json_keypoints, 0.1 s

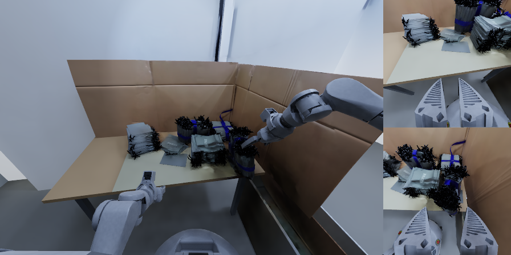R 437 -297 269, 51 9 -86, 17 -98 0, 119. L 324 210 68, 68 1 -73, 2 -100 0, 49. Base. Camera -116 26 705, 86 1 -51, 1 -100 0
{"right": {"points": [375.9, -308.2, 372.1, 424.8, -229.0, 269.4, 449.0, -365.6, 269.3]}, "left": {"points": [242.2, 208.6, 155.2, 324.8, 175.5, 67.5, 323.7, 244.5, 67.6]}, "base": [0.0, 0.0, 0.000]}

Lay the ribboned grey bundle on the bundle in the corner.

{"right": {"points": [375.9, -308.2, 372.1, 424.9, -229.1, 269.4, 449.1, -365.7, 269.4]}, "left": {"points": [242.3, 208.6, 155.2, 324.9, 175.1, 67.6, 323.8, 244.7, 67.6]}, "base": [8.6, 4.6, -0.006]}
